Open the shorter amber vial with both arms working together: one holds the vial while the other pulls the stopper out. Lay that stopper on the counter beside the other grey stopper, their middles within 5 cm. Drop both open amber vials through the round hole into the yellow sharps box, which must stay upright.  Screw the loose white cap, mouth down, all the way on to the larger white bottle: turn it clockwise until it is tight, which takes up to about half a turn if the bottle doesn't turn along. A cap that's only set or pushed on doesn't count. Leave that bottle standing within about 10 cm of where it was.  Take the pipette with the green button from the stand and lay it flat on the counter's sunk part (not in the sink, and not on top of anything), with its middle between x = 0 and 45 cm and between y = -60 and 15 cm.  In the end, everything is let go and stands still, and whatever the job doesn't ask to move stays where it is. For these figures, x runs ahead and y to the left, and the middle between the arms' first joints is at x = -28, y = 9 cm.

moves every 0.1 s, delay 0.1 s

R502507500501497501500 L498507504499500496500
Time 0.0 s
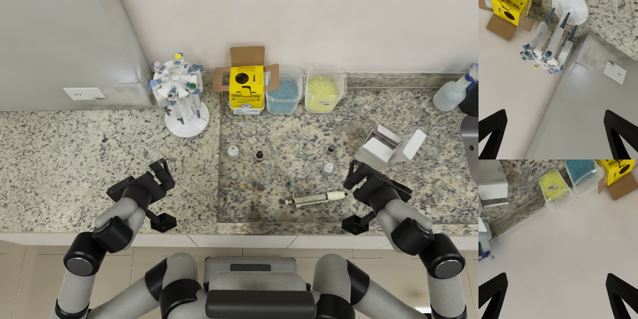C570 R571700318500563578414460532089e608731229 L446700320500563578414541468089e407731231

R504514500501495502500 L497515508497500492500
R508526502502491504500 L493525512495499487493
R510534502503488505500 L492531515494499484493
R508528500501492504500 L493525511495499488500
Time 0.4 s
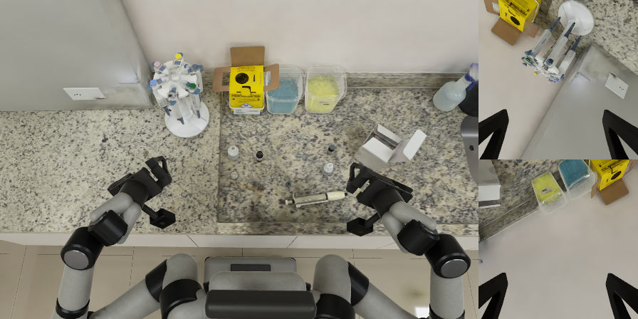C570 R573706319490560579412457522089e606735226 L445706324510565575420550467084e408733230

R507526500502492504500e488523495 L494525511495499488495e504512496
R507530501503488504500e487526500 L493527514495499485495e504513497
R508526501502491504500 L493523511496498488500
R506521503504491504500 L494520511497499489495
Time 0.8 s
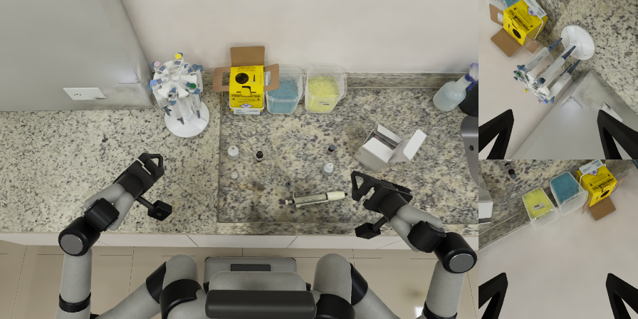C570 R577719320476559577413452509089e601745224 L443717329522568570431562462077e410737228

R506524508505488505500 L493528515495499485495
R507521506502491505500 L492525511495499488500
R504515509502494504500 L493522510496499489495
R502521515501493503500 L493526513495499486495e502511504
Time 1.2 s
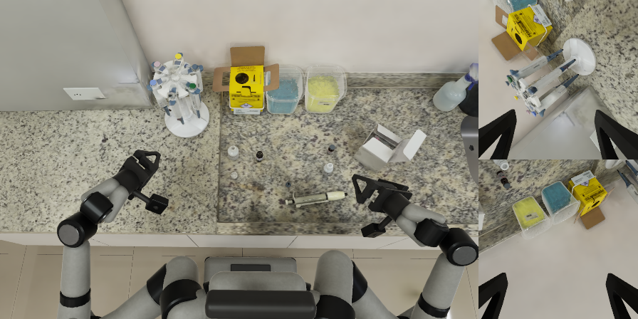C570 R579728323463554575415448496089e598751227 L441725333534566567443571459071e410739227

R502522514500494503500 L492527511495499488500e503513505
R502514517500497502486 L495517510498499490495
R499516523498498501485e505500515 L496515512498499488495
R498520524497498501492e506498513 L497523511495499488500
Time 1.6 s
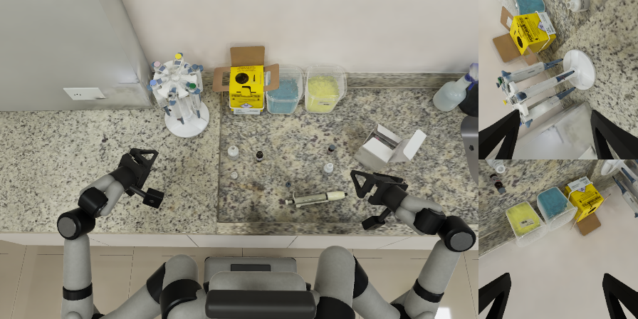C570 R579737330457554572417446491078e597755235 L440734338545563563457578454063e411742228

R497516524497498501492 L500522510495500489495
R496515529497498501492 L502523511495500487495e501508508
R496513527497498501495 L502522510495499488500e502510508
R497510527498498501491 L503516511496498489500
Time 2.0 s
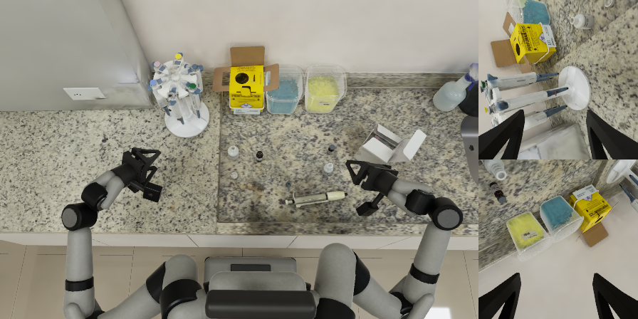C570 R578746340454558567417444492065e599754242 L441744342557558558471580448056e410743230

R496513530498498502491 L505515512495496489500
R495513527498498502494e508490517 L507519509493497489500
R496512526498498502491e510487515 L510517507493497490500
R497516528497498500491 L513517508492496489500e501505505
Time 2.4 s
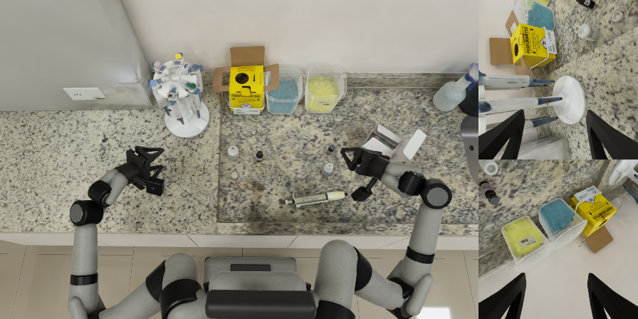C570 R577751351451560564419442492053e601753251 L443750346563553557486579441056e410745232

R496515527497498501495 L513516507492497490500e502506505
R499512526497499500493e508484520 L519514507493497489500
R499517527495499499493e510479521 L521516509491495487500
R500514518496499498500 L519513506493497490500
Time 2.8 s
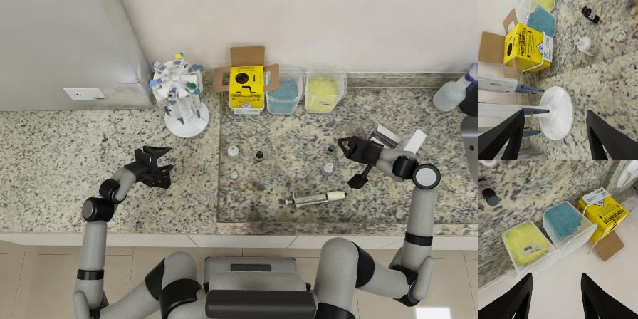C570 R576760362450564559419442494041e603748258 L449757349568549554502573431056e410746234

R503508514494502495500 L519512506493497490500
R503509514491503492500 L525514509492496487500
R502507509493502493500e510476511 L521513504493498491500
R504506509494503493500e508476511 L519511505493497491500
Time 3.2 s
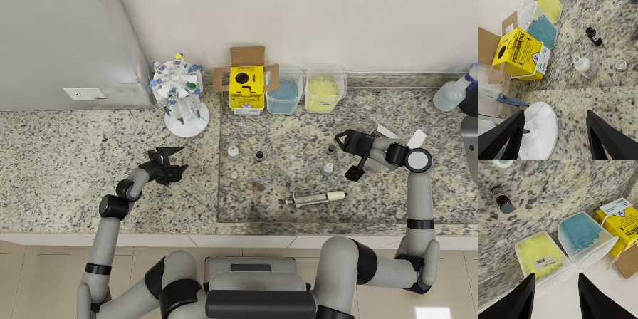C570 R576766367456573552414448501038e606741265 L458764351573543552517562424056e410746236

R506512510490504491500 L524513509492496487500
R502510507492502494500 L521513504493498491500
R506505509494503493500 L518510506494497491500
R506512511491504491500 L523510509493496488500
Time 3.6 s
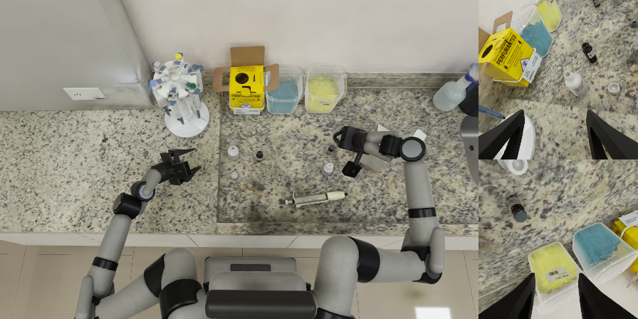C570 R576771369463582544411456508038e608733269 L465769352577539551528551419056e409746239

R501509507493502494500 L519511504493498491500
R501506509494502495500 L515509507493495493500e500499511
R502510510492503493500 L522511511492493491500e503504515
R499508508493502494500 L521512505492496492500
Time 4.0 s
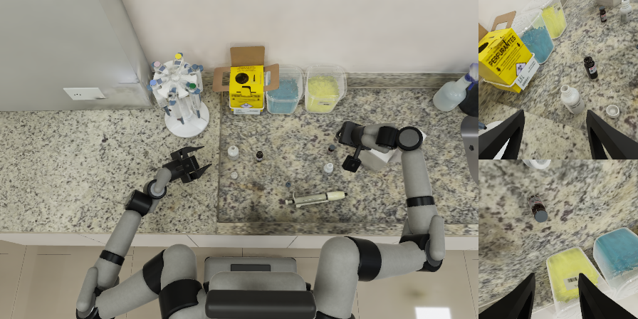C570 R580776373477591535407469518038e606728276 L475773356579533552540537416056e409747245

R497507506494501495500 L519510507493495497500
R500510505492501494500 L523512510491492500500
R499511505492501494500 L531514507490493499500
R496511504492502494500 L531510508491493499500
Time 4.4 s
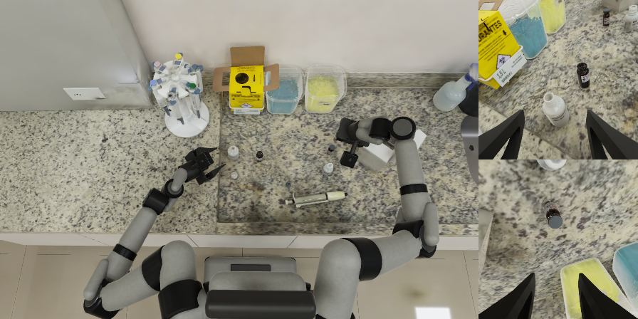C570 R582781375486596525405480524038e602725284 L485781357576536553549522415056e412751250

R496511504492502494500 L529509510491492500500
R496511503493502494500 L528507508492493499500
R496506503496500497500 L518502506496496499500e508504514
R496506502496500497500 L513503505496497500500e505501513
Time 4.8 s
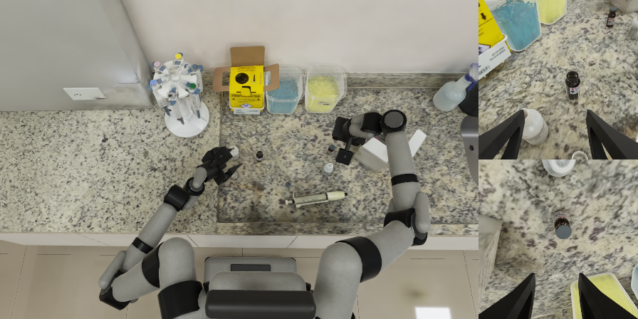C570 R581786375495599515405490529038e598723290 L496785359572542555556510418056e419756255

R498507501496501497500 L511507505495496501500
R497506500496501497500 L513508503494496500500
R497506500497500498500 L512504503496497499500
R498505500497500498500 L508504504497497500500
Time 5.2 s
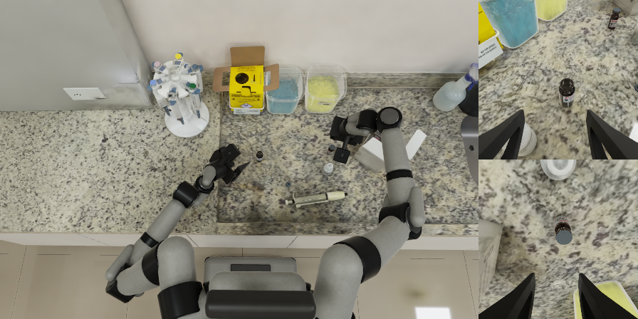C570 R581788375498599510405495531038e595723293 L502787360570546555560504420056e422758259

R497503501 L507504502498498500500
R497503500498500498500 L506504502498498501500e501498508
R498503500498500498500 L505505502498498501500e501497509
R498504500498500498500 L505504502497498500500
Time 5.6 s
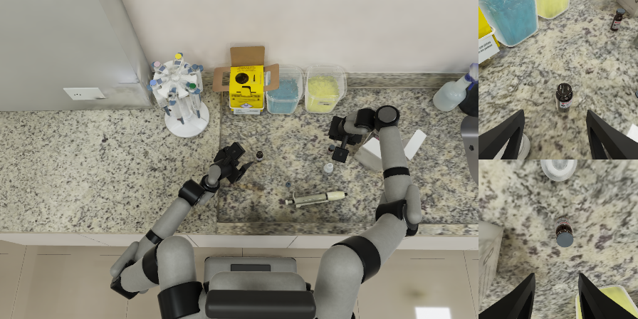C570 R581789376500600508405498531038e593723295 L505788361568548556562502422056e424759262

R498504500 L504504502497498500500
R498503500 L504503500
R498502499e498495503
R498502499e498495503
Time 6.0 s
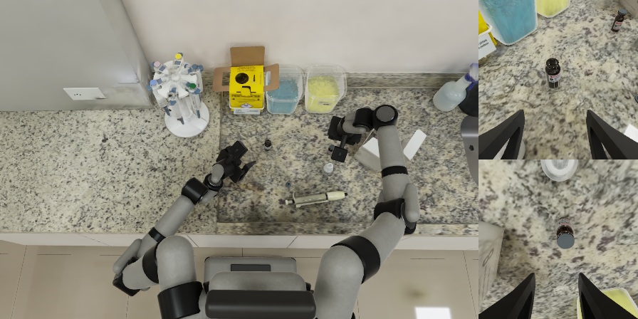C570 R581790376502600506405500531038e592722295 L506789361567549555563500423056e425759263

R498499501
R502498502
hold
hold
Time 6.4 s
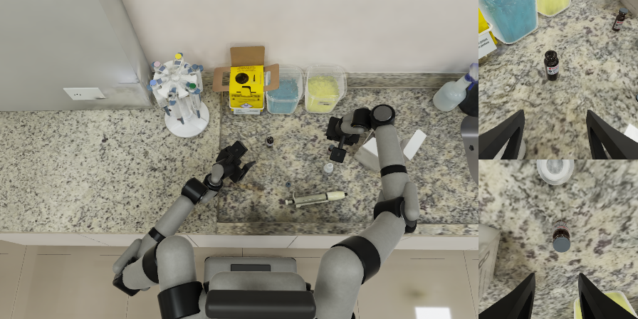C570 R580791375501600506405499531038e592721296 L506790361567549555564500423056e425759263

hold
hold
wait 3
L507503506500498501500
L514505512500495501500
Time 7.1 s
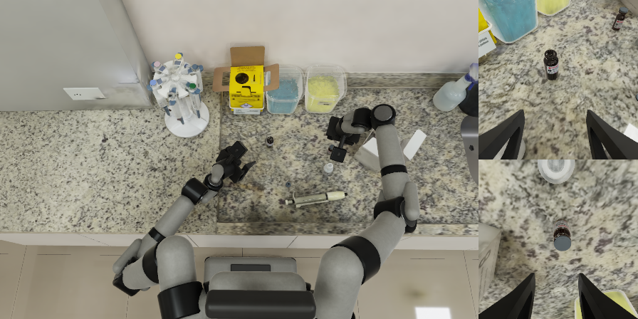C570 R580790376501600506405499531038e592721296 L506790362567550556564500423056e426760264

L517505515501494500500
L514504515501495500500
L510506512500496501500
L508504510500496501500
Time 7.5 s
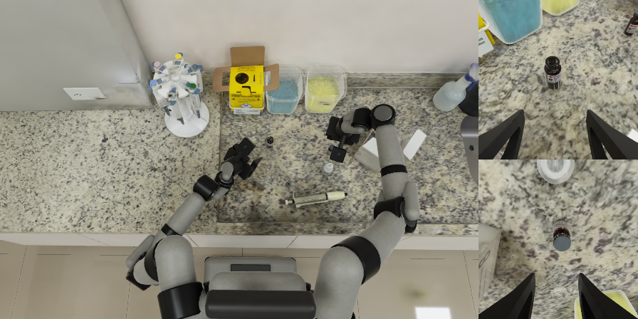C570 R580790376501600506405499531038e592721296 L512793366562551560569499428056e433763267

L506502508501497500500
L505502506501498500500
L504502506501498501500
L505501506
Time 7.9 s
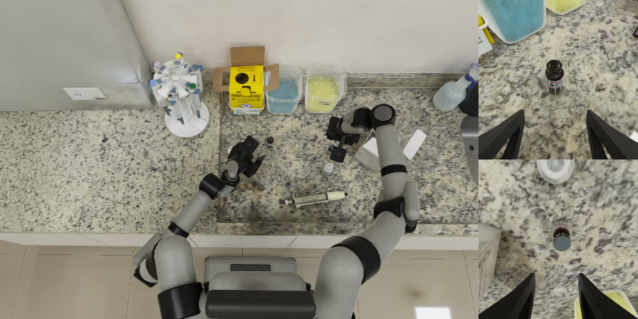C570 R580790376501600506405499531038e592721296 L514795368560551561572499430056e437765269

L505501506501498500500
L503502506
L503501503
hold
